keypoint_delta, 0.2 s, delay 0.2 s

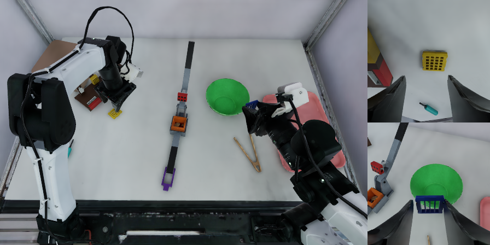R 196 492 296, -34 11 93, 94 -1 35, 35. L -247 670 409, -4 100 4, 79 5 -61, 55. Camera 715, 1 90 44, 100 -2 0

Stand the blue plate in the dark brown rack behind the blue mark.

R500500500513500505487501495 L501499496508496486503503495
